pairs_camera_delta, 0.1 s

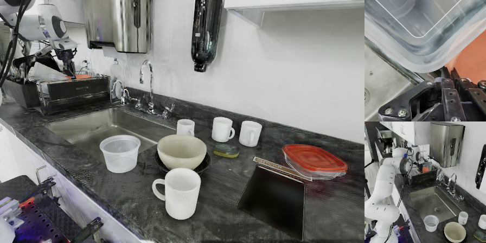R -598 -232 992, 0 82 58, -25 -56 79, 3. Camera 499, 7 -93 -37

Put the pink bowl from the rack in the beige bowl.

position x=+7 y=-30 z=-6 rotation rx=+0.0 ry=+0.0 rz=+0.1 grip=-3
